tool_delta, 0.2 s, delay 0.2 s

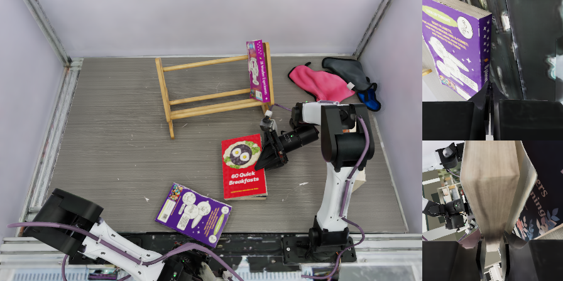R 130 889 405, -90 33 -27, 33 94 3, 16. L -80 936 185, 32 77 55, -27 63 -72, 0. Camera 966, -1 87 49, 100 2 0

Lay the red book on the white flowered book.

R501495500503501502484 L487500498500492505500
